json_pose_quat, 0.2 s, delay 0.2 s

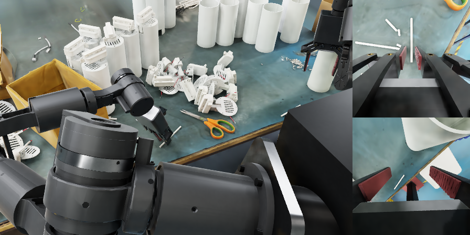R 444 -440 119, -4 0 -100, -69 -72 3, 86. L 464 148 19, 20 -35 -92, -88 -48 0, 22. Camera -212 421 817, 65 -30 -69, -42 -91 0
{"right": {"position": [0.444, -0.440, 0.119], "rotation": [0.008, 0.928, -0.371, -0.018], "gripper": 0.086}, "left": {"position": [0.464, 0.148, 0.019], "rotation": [0.102, 0.842, -0.499, 0.177], "gripper": 0.022}}

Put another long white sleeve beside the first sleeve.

{"right": {"position": [0.445, -0.440, 0.119]}, "left": {"position": [0.465, 0.147, 0.019], "rotation": [0.102, 0.841, -0.500, 0.179]}}
